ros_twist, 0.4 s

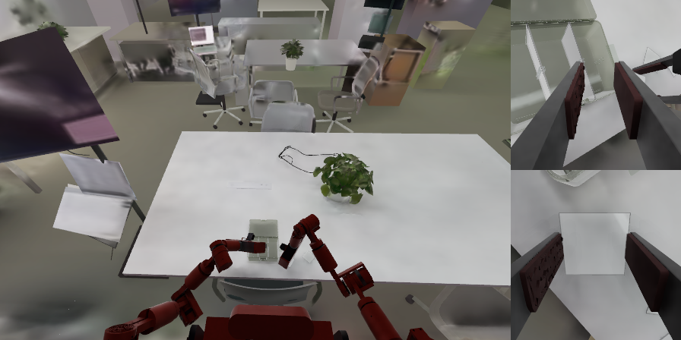R 433 -112 43, 5 6 -100, 85 -53 1, 46. L 458 15 129, 38 -56 -73, -32 -83 47, 22. Camera -63 16 1156, 71 3 -71, 3 -100 -1

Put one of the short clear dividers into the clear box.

right_twist: {linear: {x: 0.037, y: 0.125, z: 0.153}, angular: {x: 0.93, y: -0.73, z: 0.00}}
right_gripper: {position: 0.040}
left_twist: {linear: {x: 0.005, y: -0.030, z: 0.044}, angular: {x: -0.68, y: 0.24, z: -0.54}}
left_gripper: {position: 0.022}
